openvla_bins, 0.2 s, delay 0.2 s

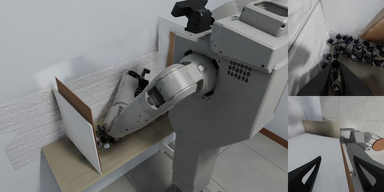R 338 -216 1300, -2 83 56, 64 44 -63, 90. L 21 -72 1573, 51 24 83, 73 40 -56, 22. Camera 965, 0 -83 -56

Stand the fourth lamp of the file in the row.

128 128 128 128 128 128 253 127 126 125 128 128 128 22
